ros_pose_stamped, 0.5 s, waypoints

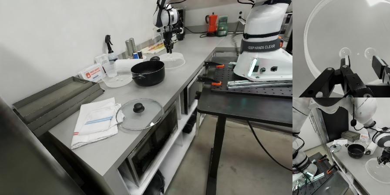R 537 -434 98, -1 0 -100, -73 68 1, 44. Camera 113 729 472, 46 -71 -54, -88 -43 -18
pose: {position: {x: 0.5368, y: -0.4341, z: 0.0979}, orientation: {x: 0.400, y: -0.917, z: -0.004, w: 0.002}}
gripper: {position: 0.0437}

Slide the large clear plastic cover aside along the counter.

pose: {position: {x: 0.5349, y: -0.4338, z: 0.0634}, orientation: {x: 0.398, y: -0.917, z: -0.003, w: 0.002}}
gripper: {position: 0.0443}
